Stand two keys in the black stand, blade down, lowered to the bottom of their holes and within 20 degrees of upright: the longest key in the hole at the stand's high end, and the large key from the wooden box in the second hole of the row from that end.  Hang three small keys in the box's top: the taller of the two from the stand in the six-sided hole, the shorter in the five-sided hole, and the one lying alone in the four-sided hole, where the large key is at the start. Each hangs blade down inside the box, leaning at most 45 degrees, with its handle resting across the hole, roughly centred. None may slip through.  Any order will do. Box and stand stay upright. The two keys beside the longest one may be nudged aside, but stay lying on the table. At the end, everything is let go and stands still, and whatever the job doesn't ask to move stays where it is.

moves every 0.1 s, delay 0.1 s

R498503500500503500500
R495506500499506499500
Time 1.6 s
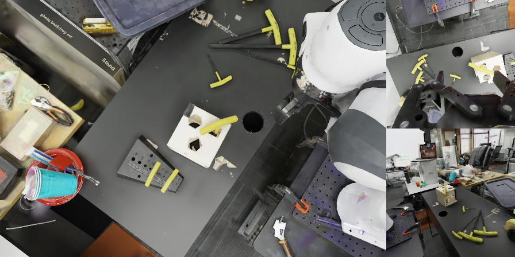C582 R554667288509600499426505433088e644601217

R488515501498514498500
R481522501497522497500
R471533501496531496500
R464540503496537495500
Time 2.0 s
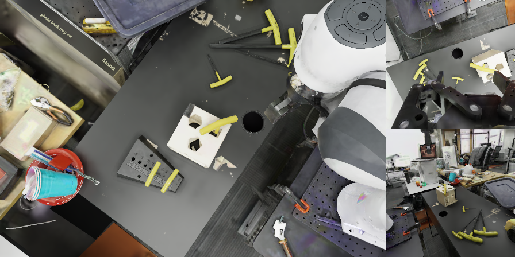C582 R552671288510599496418506444088e641601219

R460545505495541494500
R458547506495543493500
R457547506494544493500
R456547506494545492500
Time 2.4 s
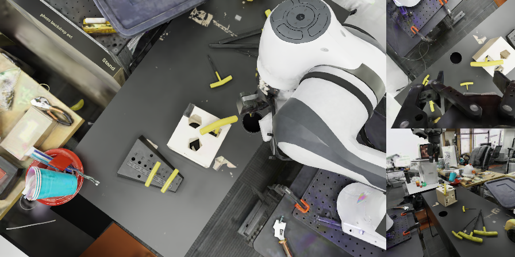C582 R543685287513598487403510480088e630599226

R456547506494545492500
R456548506494545491500
R456549506494544491500
R456551506494544490500
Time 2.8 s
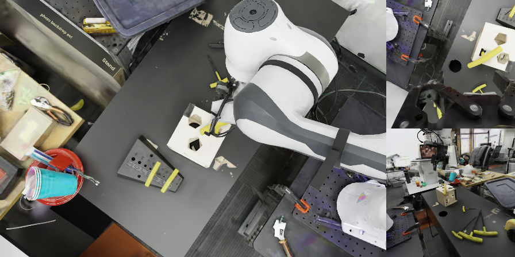C582 R532700288513596476405519523088e617601237

R456552506494544490500
R456553506494544489500
R459548505495540490500
R462543505495536491500
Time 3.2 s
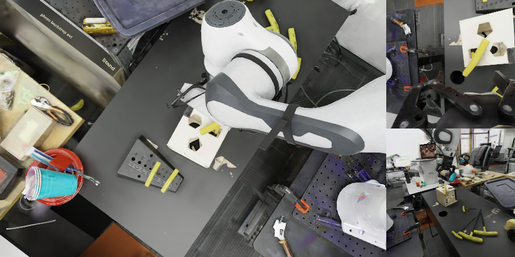C582 R522717288510593466425530560088e606605247

R469531504496527493500
R475521503497520495500
R481509502498512498500
R486501501499507499500
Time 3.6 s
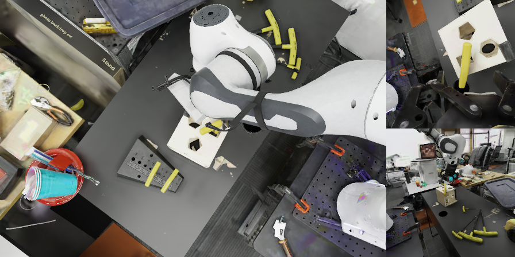C582 R516728289508591460446537575088e598610254

R489497501500504500500
R491496500500503501500
R492496500
R493497500
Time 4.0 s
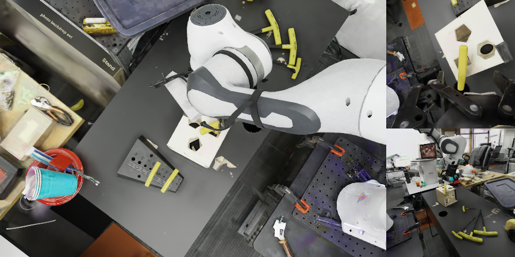C582 R515728289507591460448538577088e597611255

R494497500
R495499500
R497500500
hold
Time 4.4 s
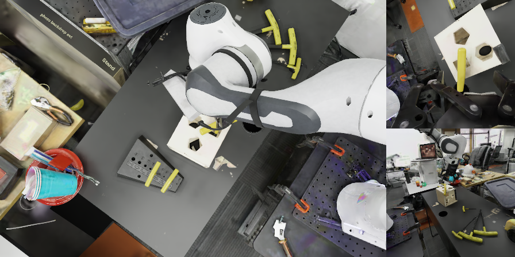C582 R513727289506591460449538578088e597611255

hold
hold
hold
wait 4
R501502498500500500460
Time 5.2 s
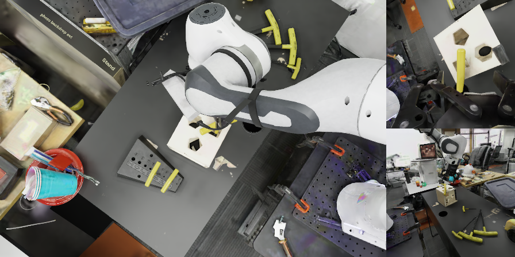C582 R513728290506591460449538578088e596611255

R502505496500500500460
R503512490500499500460
R505520485500499501461
R506526482500499501471
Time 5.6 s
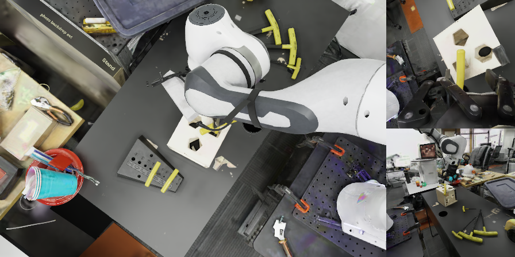C582 R512729289506591460449538578061e596611255

R508528481500499501480
R508524485500498500489
R508520488
R506513492
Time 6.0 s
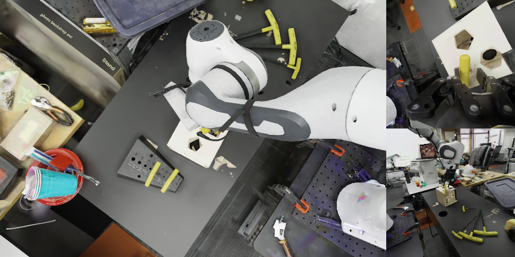C582 R513737284506591460450538578036e594612255

R506508494
R505504496
R505502497
R505501497
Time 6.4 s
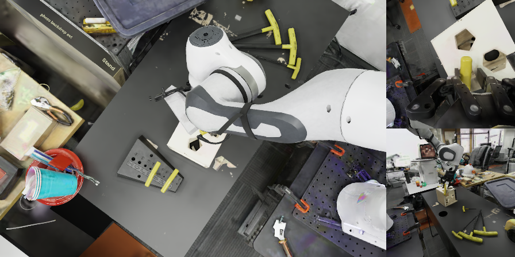C582 R513739283506591460449538578036e594613255

R505501497
R505501497
R505501497
R504499497
R503498498
R502497499
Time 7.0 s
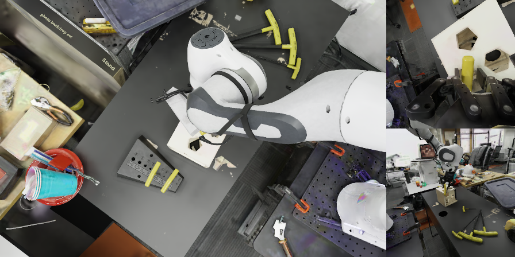C582 R514740283507591459448538577036e594613255

R501496500
R501497500
hold
hold
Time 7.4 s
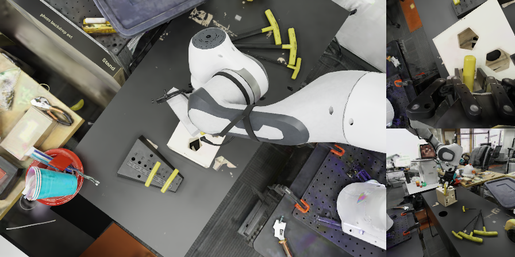C582 R514739283506591460448537577036e594612255

hold
hold
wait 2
R499501501500501500464
R499501501500501500464
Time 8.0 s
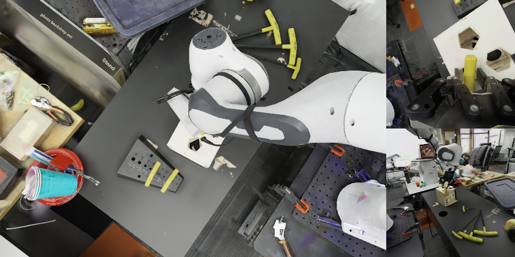C582 R515739282506591460448537577035e595612255

R500501501500500500467
R500501501500500500477
R500501501500500500481
R500501501500500500481
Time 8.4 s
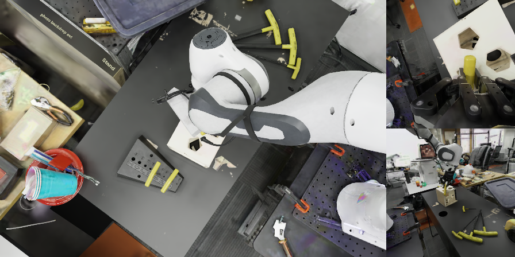C582 R514739283506591460448537577019e595612255

R500501501500500500481
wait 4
R499500501
R498498501
R497494503
R496490505
R496483507502499499490
R495477509504499498490
R497471508508499497490
R501466507512499494490
R503461502517499492490
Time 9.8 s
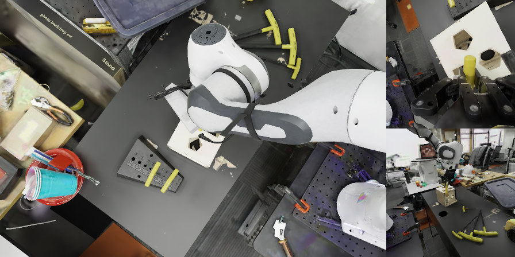C582 R513736286505593463448534578019e595611254

R503458497521499491490
R502457491524500490490
R503458488526500490490
R505460485525500490490
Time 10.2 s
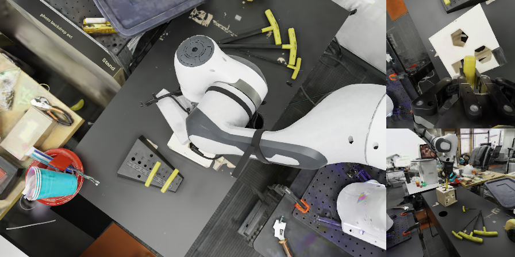C582 R511727286511598482449521583019e598608248

R506462485524501491490
R506462487520501492490
R506462490518501493490
R506459494513501495490
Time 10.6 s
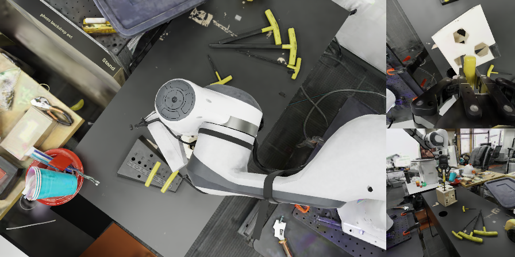C582 R510717281519598503449507586019e602605241

R505456498510501496490
R500453500507501497490
R495452500506500498490
R482455494505497498490
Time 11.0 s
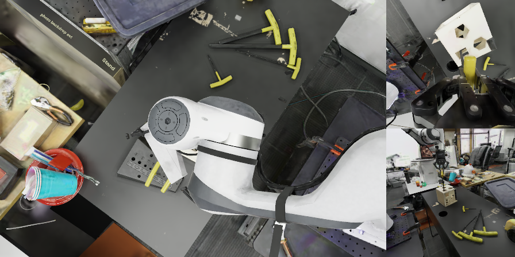C582 R510708279521597509450503586019e605604238

R470459488505494498490
R452468479504490498490
R437476475503487497490
R425490473503484497490
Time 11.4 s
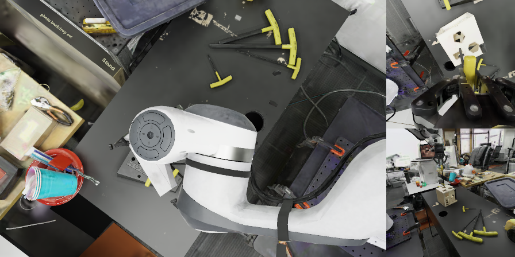C582 R502697274519597513444500583019e602604237

R417501474503482496490
R417517477503481496490
R418528478502481496490
R425542482502481497490
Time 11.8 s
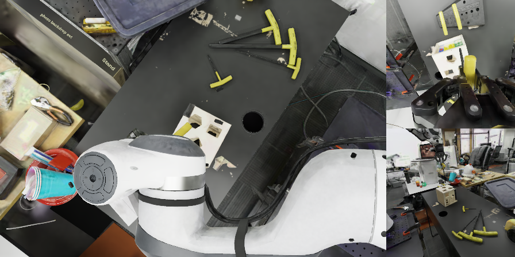C582 R481699264516597517430499571019e588612239

R432550484502482497490
R444551488503484498490
R452549490503486499490
R464536494503489500490
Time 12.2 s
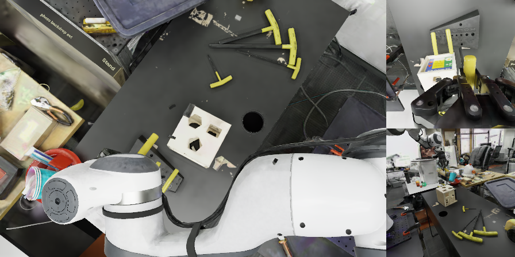C582 R464715257515597519419502558019e572625241

R473522498503492500490
R482506501503495501490
R487496503504497501490
R490491503504498501490
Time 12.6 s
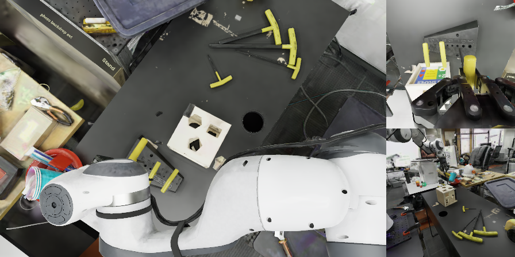C582 R458726256515597519415503553019e565632241

R492490503504498500490
R493492502504498500490
R494493502504498500490
R496495501504498499490
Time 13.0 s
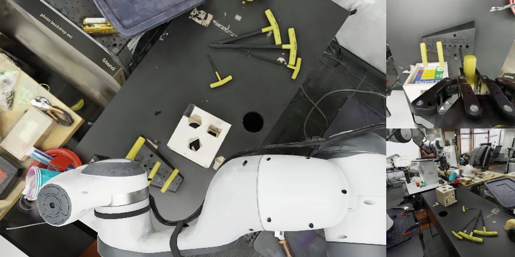C582 R456724256513597520415501552019e565632241

R499497501503499499490
R500498501
R501499502
R501500503
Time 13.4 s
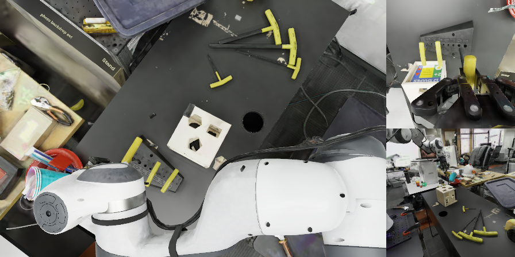C582 R455723256513597522414500551019e564633240

R501500502
hold
hold
hold
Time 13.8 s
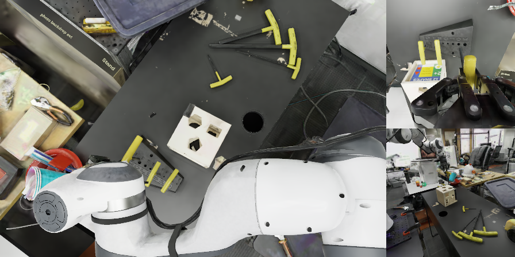C582 R456724257514596523414500551019e564633240

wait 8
R500501499
R500502498499500500490
R499504497
R499507496
R499511494498500500490
R498514494
R497512495
R497508495
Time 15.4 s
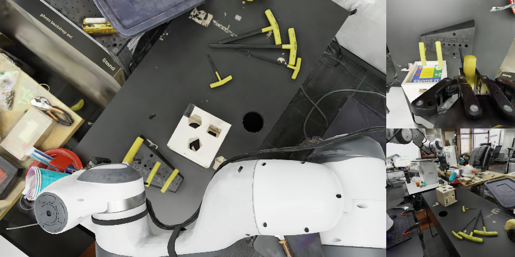C582 R456726256515596523414501551019e564634240

R496505496
R495503496
R495502497
R495502497
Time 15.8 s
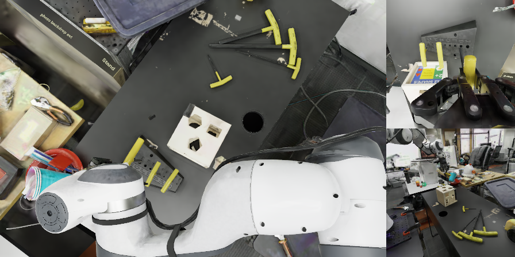C582 R456727255515596523414502551019e563634240

R497502497
R498502497
R499502498
R500501498
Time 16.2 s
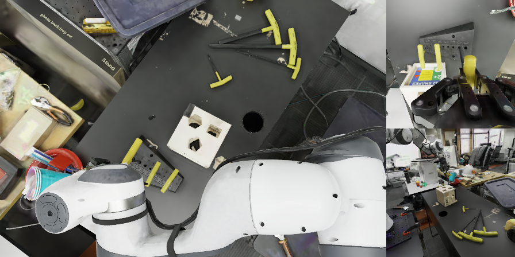C582 R455727255514597522414500550019e563635240

R501501498
hold
hold
hold
